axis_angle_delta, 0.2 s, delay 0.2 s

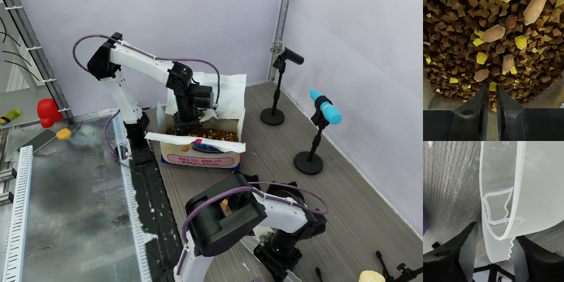R 286 -335 19, -14 -6 -99, 89 43 -15, 40. L 152 199 113, 5 0 -100, -12 -99 -1, 6. Camera 8 -529 843, 24 65 -72, 94 -34 0

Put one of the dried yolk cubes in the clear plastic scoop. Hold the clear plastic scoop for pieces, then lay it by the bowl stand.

right position: 0.3 0.0 -0.2; rotation: 0.11 -0.83 0.54 0.7; gripper: 0.0
left position: 0.1 0.0 2.1; rotation: -0.20 -0.98 -0.04 0.3; gripper: 0.0
